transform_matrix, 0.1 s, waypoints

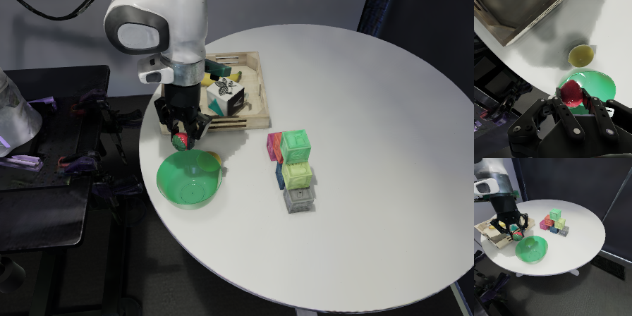R 435 -121 126, -11 -20 -97, 82 -58 3, 42. Camera 503 -663 783, 6 59 -80, 100 -10 1
matrix: 0.569 0.815 -0.108 0.435 0.792 -0.578 -0.196 -0.121 -0.222 0.026 -0.975 0.126; gripper: 0.042

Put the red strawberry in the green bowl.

matrix: 0.516 0.844 -0.145 0.438 0.804 -0.536 -0.258 -0.192 -0.296 0.016 -0.955 0.096; gripper: 0.002
